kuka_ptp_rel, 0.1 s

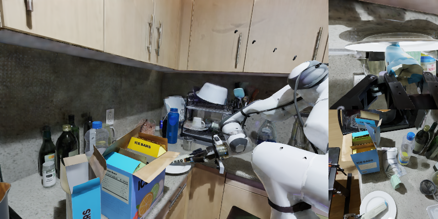R joints 68 -43 -124 -130 59 138 -144, 455 -324 61, 82 43 -37, -46 89 1, 32. Camera 90 469 478, 57 -81 -17, -81 -58 7

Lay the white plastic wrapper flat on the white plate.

PTP_REL {A1 -0.17, A2 -0.14, A3 0.15, A4 -0.01, A5 -0.21, A6 0.10, A7 0.09}
GRIP(0.0)
